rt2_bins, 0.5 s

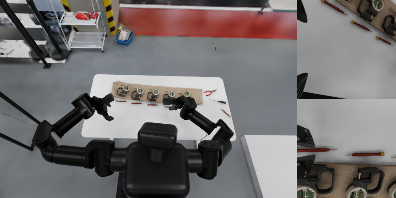R 521 -134 35, 33 26 -91, 94 0 34, 17. L 399 299 131, 15 -40 -91, -94 -35 -1, 96. Camera -153 37 1304, 50 0 -86, 2 -100 1

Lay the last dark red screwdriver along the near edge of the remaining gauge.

0 121 73 149 144 130 92 210 128 128 128 128 128 128 0
